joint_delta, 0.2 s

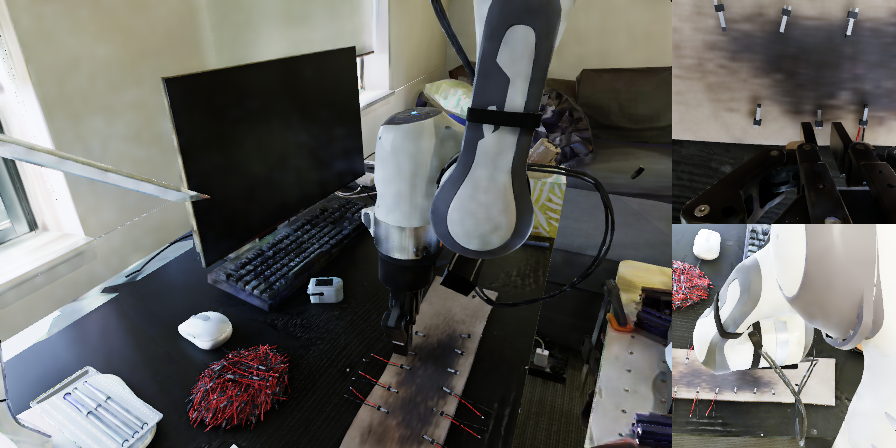R joints 14 20 0 -153 -1 175 8, 389 100 24, 1 0 -100, -15 99 0, 17. Camera 158 611 497, 50 -75 -44, -84 -54 -5

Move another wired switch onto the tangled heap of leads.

R505456502486501465508499
